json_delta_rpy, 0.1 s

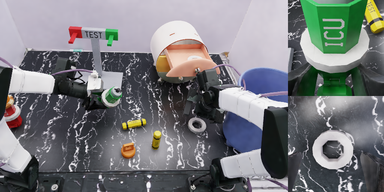R 263 -286 60, 53 -17 -83, -30 -95 0, 86. L 304 95 90, 11 -90 -41, -96 1 -29, 46. Camera -254 -10 708, 69 -6 -72, -2 -100 6

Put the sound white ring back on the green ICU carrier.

{"right": {"position": {"x": 0.5, "y": 0.1, "z": -2.2}, "grip": 0.99}, "left": {"grip": 0.40}}
